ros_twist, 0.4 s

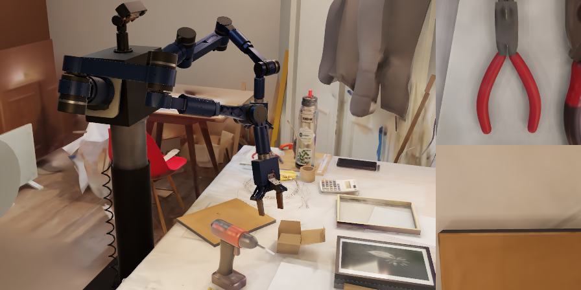R 587 -205 69, 20 -14 -97, -54 -84 1, 74. L 352 463 71, 0 0 -100, 97 26 0, 74. Camera 935 -1677 852, -32 88 -34, 94 34 0

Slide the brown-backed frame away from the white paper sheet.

right_twist: {linear: {x: -0.008, y: -0.002, z: -0.048}, angular: {x: 0.00, y: 0.00, z: 0.00}}
right_gripper: {position: 0.075}
left_twist: {linear: {x: 0.000, y: 0.000, z: 0.000}, angular: {x: 0.00, y: 0.00, z: 0.00}}
left_gripper: {position: 0.075}
